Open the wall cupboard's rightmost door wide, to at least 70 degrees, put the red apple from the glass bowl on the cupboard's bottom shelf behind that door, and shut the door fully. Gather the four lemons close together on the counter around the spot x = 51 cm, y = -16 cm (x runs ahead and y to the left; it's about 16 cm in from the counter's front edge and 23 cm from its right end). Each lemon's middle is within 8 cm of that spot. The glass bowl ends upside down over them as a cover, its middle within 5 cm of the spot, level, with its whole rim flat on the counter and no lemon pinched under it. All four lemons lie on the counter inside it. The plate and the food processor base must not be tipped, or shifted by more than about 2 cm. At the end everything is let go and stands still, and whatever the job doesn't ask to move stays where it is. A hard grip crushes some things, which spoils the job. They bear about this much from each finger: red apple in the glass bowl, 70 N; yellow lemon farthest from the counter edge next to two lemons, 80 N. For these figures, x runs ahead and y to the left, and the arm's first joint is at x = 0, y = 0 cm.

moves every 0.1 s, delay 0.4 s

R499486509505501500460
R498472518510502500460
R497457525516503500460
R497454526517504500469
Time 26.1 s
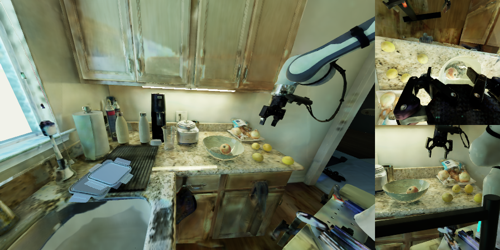C519 R611548392487599498404487474088e666440290

R497454529518504501480
R498454529517503500490
R498454529518503500500
R497453528518504500500
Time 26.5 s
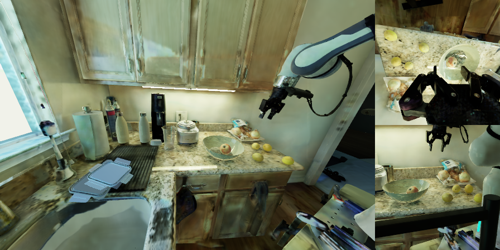C519 R609535400486598515404490475059e667441285

R496454529518504501500
R497453530517504500500
R497453530517504500500
R497453530517504500500
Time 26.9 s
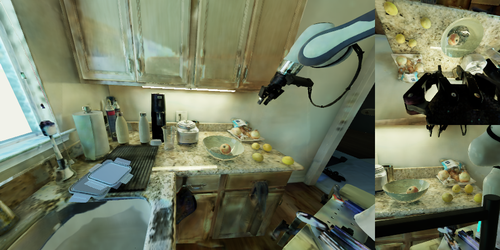C519 R607515413485590541403494478043e667442279

R496454530518504501500
R496454531518504501500
R496454530518504500500
R496455529517504500500
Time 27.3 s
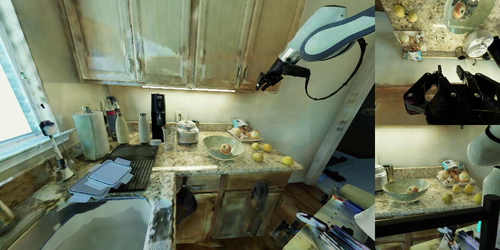C519 R606494425486576563402497482043e664442277

R497469520511503500500
R498483512506502500500
R499494504
R499497502
